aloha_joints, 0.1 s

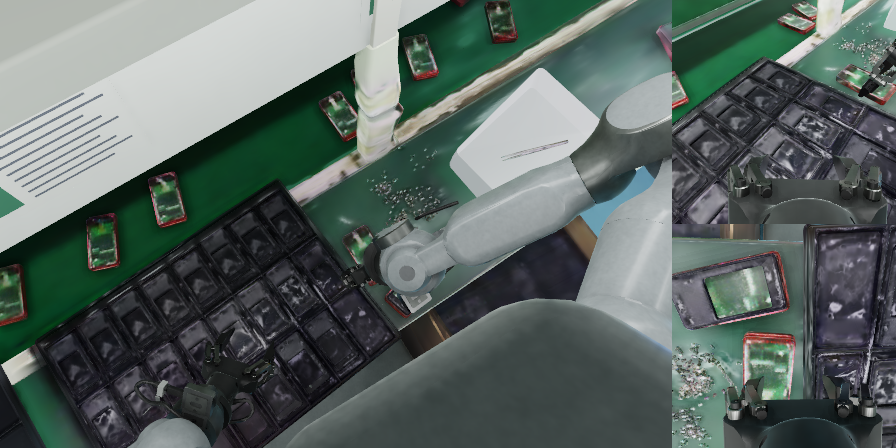R joints 17 29 -98 123 -60 3 -54, 336 -198 39, 32 3 -95, -10 100 0, 69. L joints 6 -27 79 -129 -64 17 -32, 306 47 113, 47 -53 -71, -74 -67 0, 74. Camera 114 -9 1080, 29 -17 -94, -51 -86 0
[0.110, -0.473, 1.374, -2.256, -1.109, 0.300, -0.554, 0.83, 0.301, 0.513, -1.702, 2.153, -1.051, 0.058, -0.943, 0.77]

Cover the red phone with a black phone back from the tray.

[0.110, -0.473, 1.374, -2.256, -1.109, 0.300, -0.554, 0.85, 0.352, 0.617, -1.629, 2.050, -0.826, 0.192, -0.966, 0.76]
